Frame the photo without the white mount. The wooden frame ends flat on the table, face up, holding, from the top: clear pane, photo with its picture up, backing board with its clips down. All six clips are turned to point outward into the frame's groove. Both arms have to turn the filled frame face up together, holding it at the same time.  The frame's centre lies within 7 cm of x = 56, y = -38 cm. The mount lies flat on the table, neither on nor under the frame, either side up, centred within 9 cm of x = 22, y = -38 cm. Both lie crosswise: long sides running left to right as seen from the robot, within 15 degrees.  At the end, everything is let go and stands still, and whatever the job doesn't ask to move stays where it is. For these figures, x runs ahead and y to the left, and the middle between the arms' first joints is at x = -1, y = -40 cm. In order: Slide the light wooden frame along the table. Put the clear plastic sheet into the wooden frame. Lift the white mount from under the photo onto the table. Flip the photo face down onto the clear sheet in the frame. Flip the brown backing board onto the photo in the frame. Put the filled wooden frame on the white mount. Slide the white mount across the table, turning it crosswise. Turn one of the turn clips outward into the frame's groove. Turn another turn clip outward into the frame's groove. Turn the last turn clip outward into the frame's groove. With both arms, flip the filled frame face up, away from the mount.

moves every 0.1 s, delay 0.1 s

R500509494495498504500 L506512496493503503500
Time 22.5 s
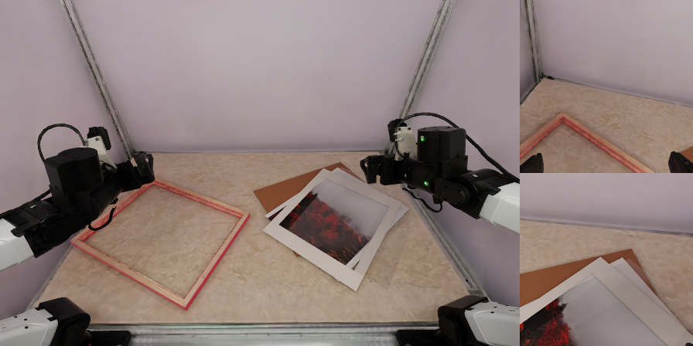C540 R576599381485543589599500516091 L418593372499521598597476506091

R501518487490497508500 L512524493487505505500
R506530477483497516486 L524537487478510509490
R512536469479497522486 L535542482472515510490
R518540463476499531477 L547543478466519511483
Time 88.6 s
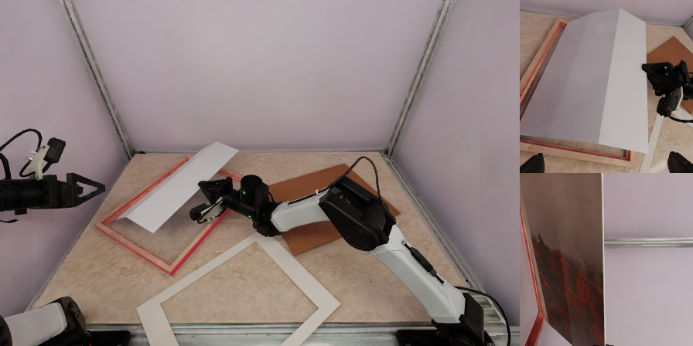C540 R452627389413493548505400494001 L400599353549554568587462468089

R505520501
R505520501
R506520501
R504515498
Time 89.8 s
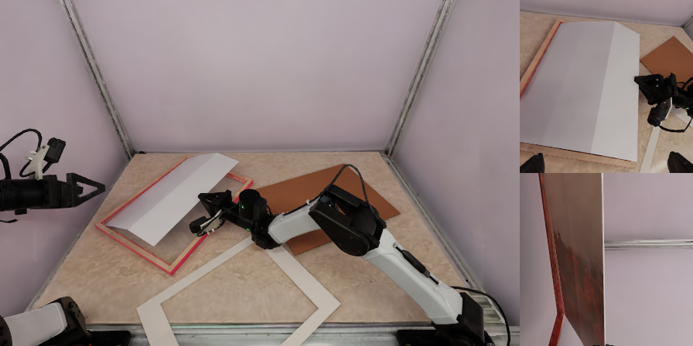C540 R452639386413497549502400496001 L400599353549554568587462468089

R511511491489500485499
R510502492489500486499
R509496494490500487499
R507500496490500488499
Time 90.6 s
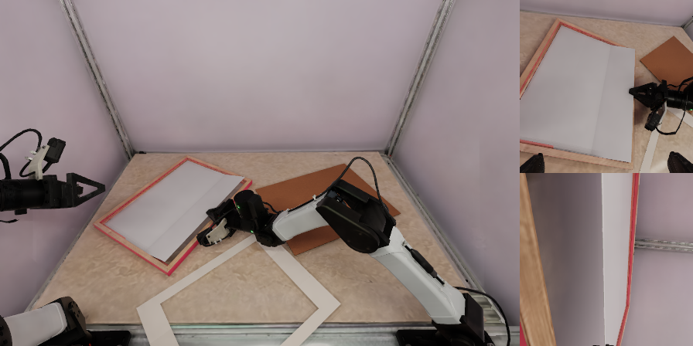C540 R455653384417530548474405515001 L400599353549554568587462468089

R502495502496499495499
R504496500498499497499
R504496500498499497499
R504496500498499497499
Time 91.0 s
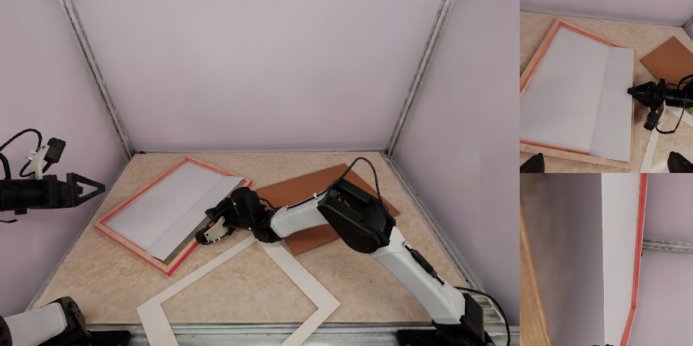C540 R455652384418532547472405517001 L400599353549554568587462468089

R504496500498499497499
R504496499498499497499
R503497499
R502498498
R500498498
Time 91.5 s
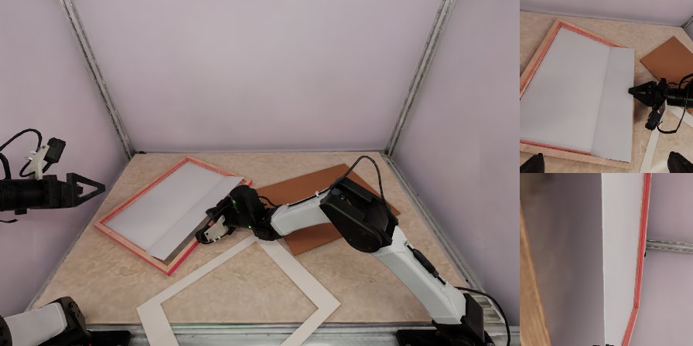C540 R455652384419535546470406518001 L400599353549554568587462468089

hold
hold
hold
R496497501500500500514
R493494503500500499511
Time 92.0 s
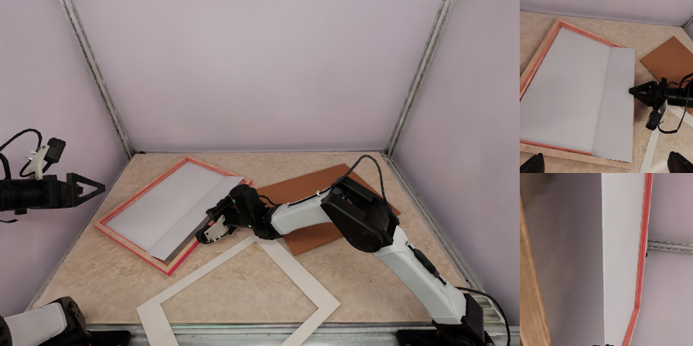C540 R455651384419536546469407518002 L400599353549554568587462468089

R492494504496500493520
R490488508493501489510
R491492508490501484515
R494502506488501479508
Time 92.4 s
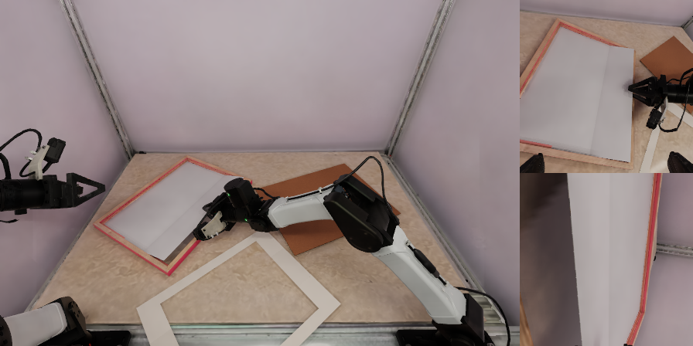C540 R452646385422545543461411522024 L400599353549554568587462468089

R499520503485501475505
R503541500483502471500
R512556495484502473500
R519560490486502476500
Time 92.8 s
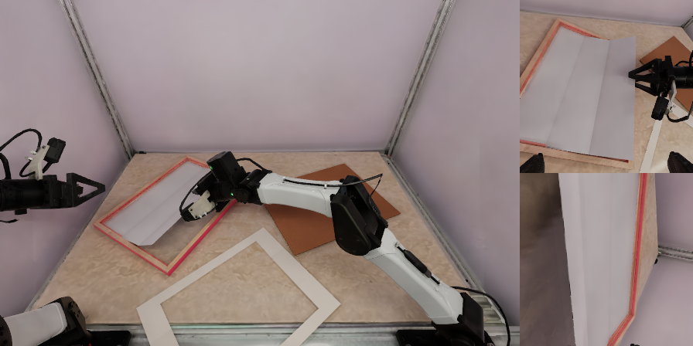C540 R448637388427556540451417527029 L400599353549554568587462468089

R525554489488502480500
R518535493493503486500
R512524498496503491500
R508517499498503494500
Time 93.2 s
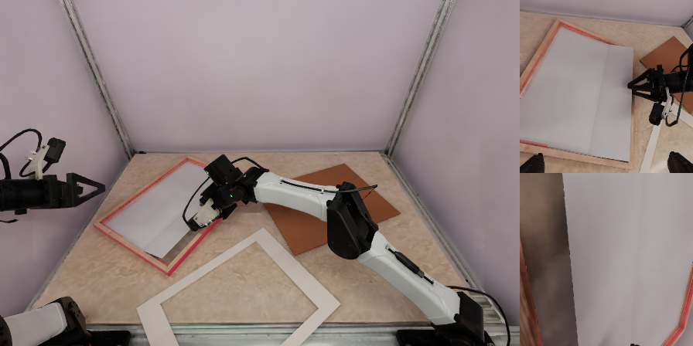C540 R454648384440574531436432536029 L400599353549554568587462468089

R508515500498502495500
R508513501499502495500
R508499503494513503500
R508484505490523512500
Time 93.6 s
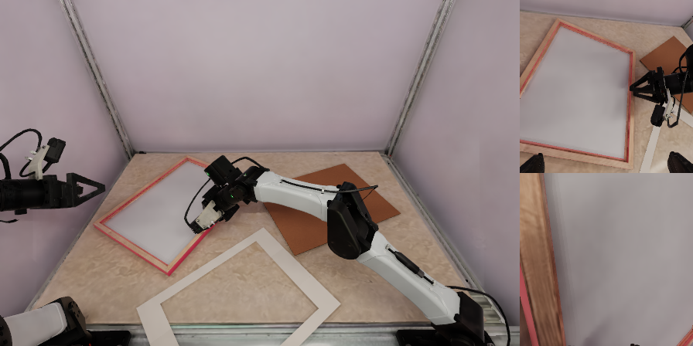C540 R456649383443577529433436538029 L400599353549554568587462468089

R519473504485534519500
R525456505483540526500
R534447506483545530500 L501503509499497501496
R539446507482548533500 L502505517498494503500
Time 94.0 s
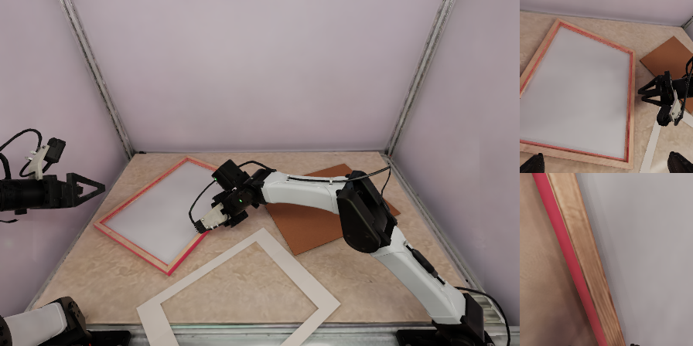C540 R465649378447579529449442564029 L400599353549554568587462468089

R547458510480550533506 L514509529497495505487
R553471510479550533506 L524514537496495507489
R555480510478549533506 L540523544495497508478
R556484508478549533500 L549529550493498509484
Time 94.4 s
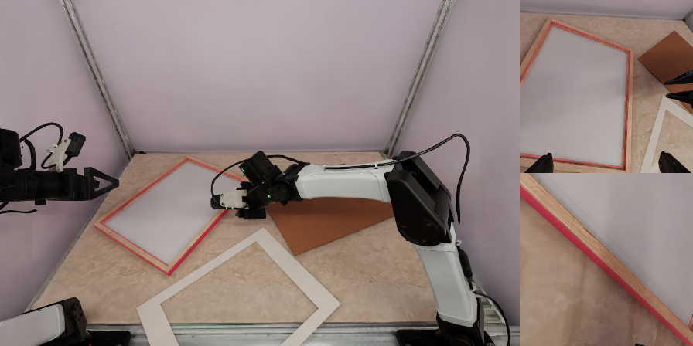C540 R483638375444574537494452587034 L409599359549558565587465465073

R554483508479548534500 L555533553493500510476
R554482509480547535500 L556534554494500511485
R555484508480546535500 L556530555497501512476
R557487509480546535500 L558520556501501512484
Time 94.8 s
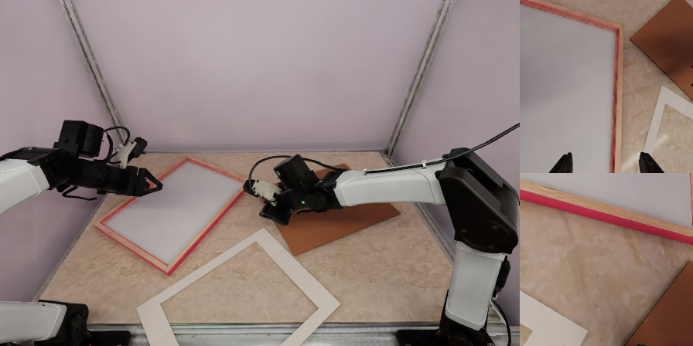C540 R502636373445570545542477588036 L430613370550571549586468460044

R557490508481545536505 L560512556505502512475
R557492507481544536505 L561516556505503512485
R557495505481542537505 L560522554505503512480
R556495505482541538500 L559525552505503512489
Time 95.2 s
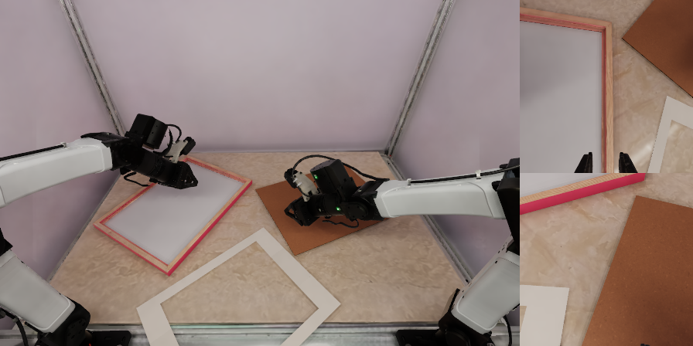C540 R522635372447566554576509564040 L451621384545579542585477452015

R556497505482540538500 L559525551506503511488
R555498504483538539500 L560525551506503511500
R554500504483537539500 L561527549507504511500
R555502503484536540500 L559531547507504511500
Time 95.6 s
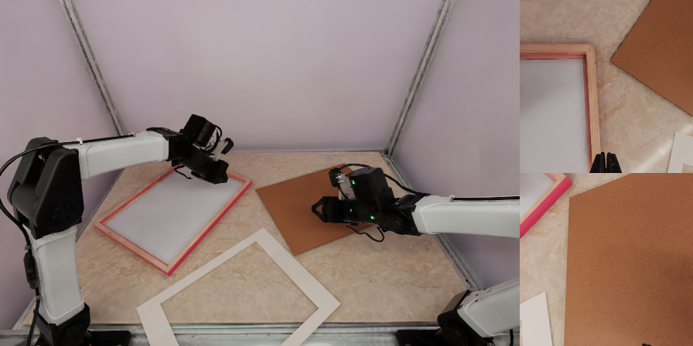C540 R545635371451560563585547521042 L475632401540582540582487445000

R554503503485534540500 L553533541507504510500
R553503503486533541500 L548532537507504509500
R553504504489532541500 L535529529507504508500
R553505505491530541500 L526525524507503506500
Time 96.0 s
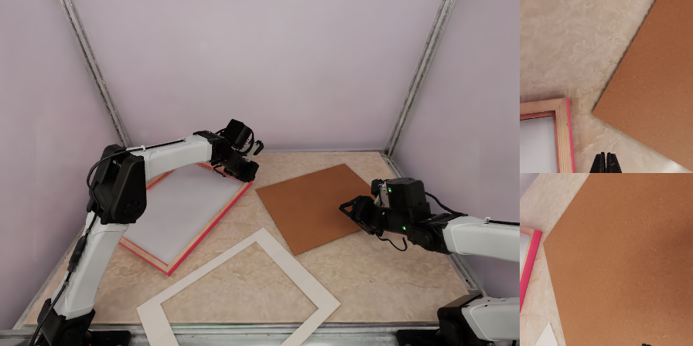C540 R561637371455555570568572488042 L492641411539582542580492440000

R550507506494528537500 L512526514504502506500
R546508508497526533500 L504527509501501505500
R532509509500521527500 L499527506500500505500
R524512509502517522500 L498526505500500505500
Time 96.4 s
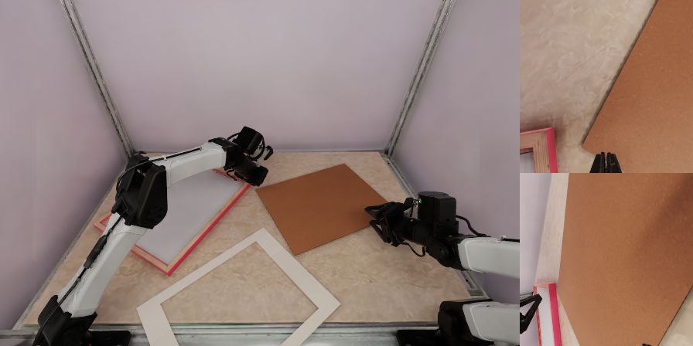C540 R579641371461549578535586463042 L497649415538583542579495439000

R513517507502510513500 L497525504500500505500
R508517506503506507500 L497523504500500505500
R504513506505504503500 L496522503500500505500
R503512505504503501500 L495523501500500506500
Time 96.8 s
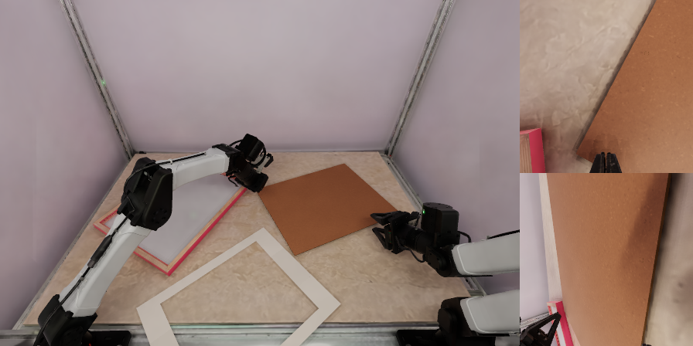C540 R582650371463548580520588457042 L497657414535585539579495439000

R503510504504503501500 L495522500500500506500
R503508504504503501500 L494521500499500506500
R503508504503503501500 L495518500500500505500
R503508502502503501500 L495516500500501505500
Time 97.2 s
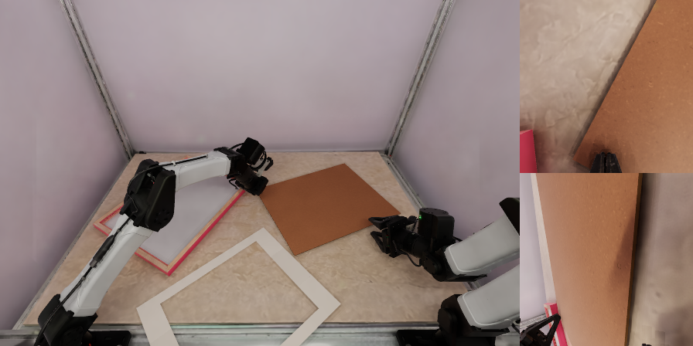C540 R582653370463548580519588456042 L497659414534586538579496439000

R503507501501503501500 L495516500500501505500
R503509500500502500500 L495516500500501505500
R503508499 L495516500500500505500
R503506500 L495516500500500505500
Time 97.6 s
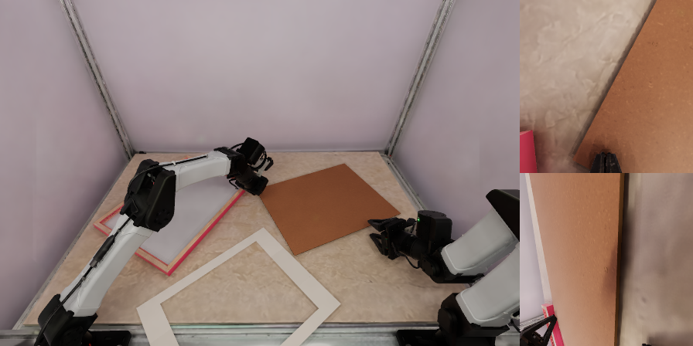C540 R582656370463548579519588456042 L497659414534586538579496439000

R503504500 L495516500500500505500
R503504499 L495515500499500504500
R503504499 L495513499499500503500
R503504499 L495513498498500503500
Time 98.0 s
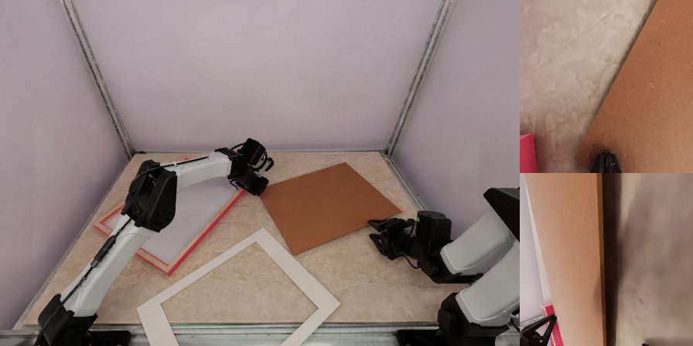C540 R582656371463548579519588456042 L497660415533586539578498438000

R503504500 L495513497498499503500
R503504499 L495512496497499503500
R503503499 L495512496497499502500
R502504498 L495512495497499502500
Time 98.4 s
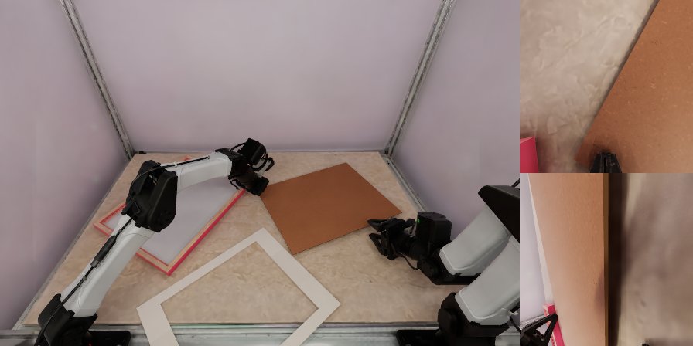C540 R582656371463547580519588457042 L497660415533586540578499438000

R502503498 L495512495497499502500
R502504498 L495513494496500502500
R502503498 L494513495496499502500
R502503498 L495512495496499502500
R501504498 L496512494496500502500
R501503499 L495513494496500502500
R501503499 L495512494496500502500
R501503499 L496513494496500502500
R501503499 L496512494496500502500
R501503499 L496512494496500502500
R501503499 L496512494496500502500
R501503499 L496512494496500502500
R501503499 L496512494496500502500
R501503499 L496512494496500502500
R501503499 L496512494496500502500
R500500500499502500500 L496512494496500502500
R499496501 L496512494496500502500
R492496503501503500500 L496512494496500502500
R485498505502502501500 L496513494496500502500
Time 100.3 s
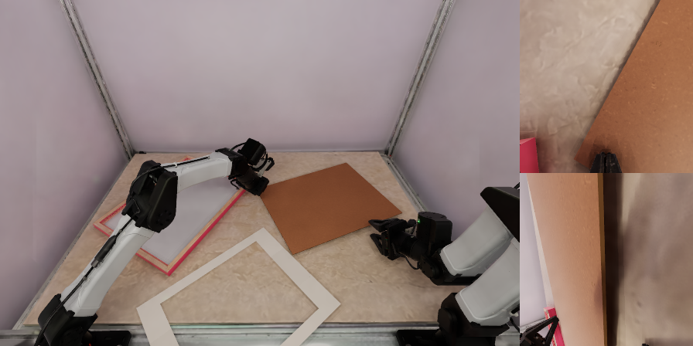C540 R584656371466548581517588455042 L497660416533586540578499438000

R479498507504500501500 L496512494496500502500
R475498508504499502500 L496512494496500502500
R474498507504498503500 L496512494496500502500
R472498507504498503500 L496512494496500502500
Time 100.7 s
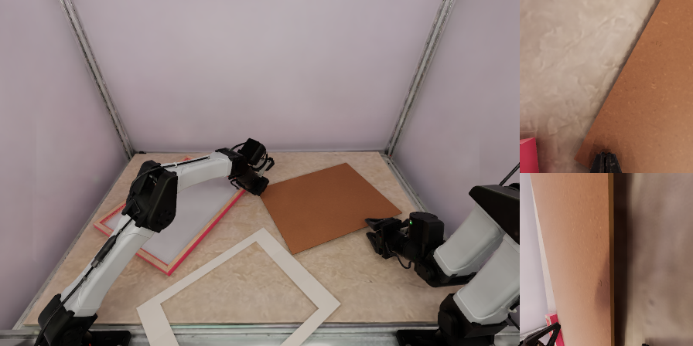C540 R580656372469546583517589457042 L497660416533586540578499438000

R471495508505497504500 L496512494496500502500
R471492507506497504500 L495513494496500502500
R472489508505496504500 L495512494496500502500
R473487509505496504500 L496512494496500502500
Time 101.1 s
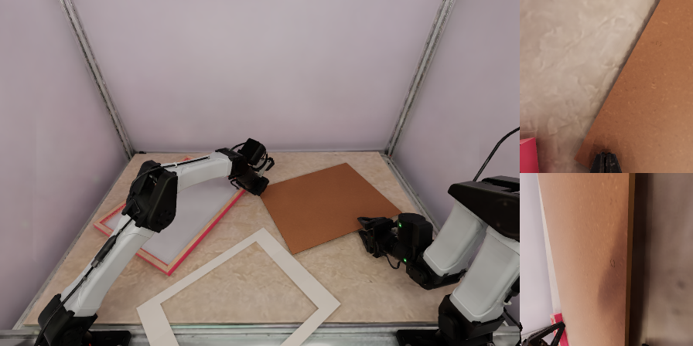C540 R574656373469543585515590460042 L497660416533586540578499438000

R473484513505496504500 L499501497499500500500
R473481516505496503500 L502490501501500498500
R476474517505496503500 L501474502503500497500
R479467516505496503500 L501458503505499495500
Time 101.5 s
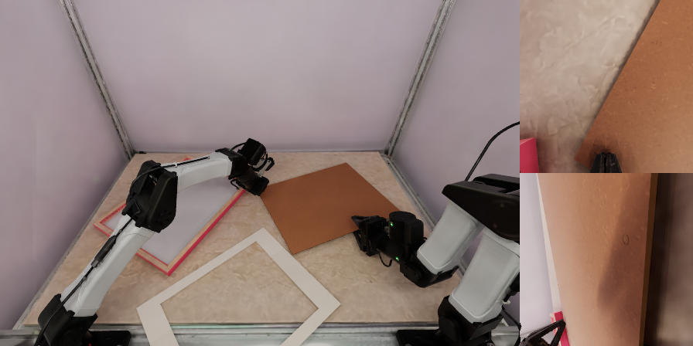C540 R570656375469544584516590459042 L497660416533586540578499438000

R482459515506496504500 L502439502507500493500
R481450516509496504500 L502420502509500491500
R481442518512496505478 L494407495507498489514
R481438519514496506478 L486397488505497488510
